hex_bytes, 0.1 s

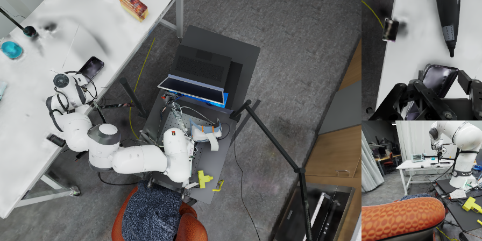R -664 1159 514, -27 92 29, -92 -34 21, 61. Camera 1273, 0 97 25, 100 0 0

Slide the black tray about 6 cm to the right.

74A7F57F480781486665D
